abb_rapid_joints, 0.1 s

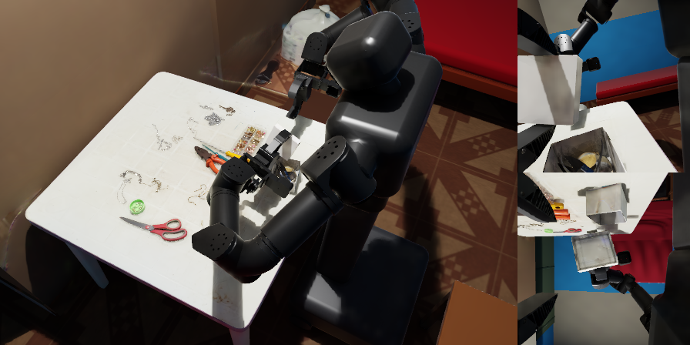R joints -70 -70 106 -97 58 -41 -54, 297 -139 164, -1 100 0, 0 0 100, 94. L joints -52 58 -81 -116 -58 -34 11, 254 -32 142, -12 -96 -26, 24 23 -95, 90. Camera -81 794 1232, 27 -51 -82, -89 -46 0
T_ROB_R: MoveAbsJ [-70.0,-70.5,105.7,-97.5,58.3,-41.2,-53.5], vmax, fine, tool0;
T_ROB_R: g_MoveTo 94.2;
T_ROB_L: MoveAbsJ [-51.7,58.4,-80.8,-115.7,-58.1,-34.2,11.5], vmax, fine, tool0;
T_ROB_L: g_MoveTo 89.7;

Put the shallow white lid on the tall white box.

T_ROB_R: MoveAbsJ [-70.7,-72.0,105.8,-94.9,60.9,-43.5,-57.2], vmax, fine, tool0;
T_ROB_R: g_MoveTo 94.4;
T_ROB_L: MoveAbsJ [-60.1,56.3,-80.5,-119.7,-61.7,-41.9,-1.1], vmax, fine, tool0;
T_ROB_L: g_MoveTo 85.7;
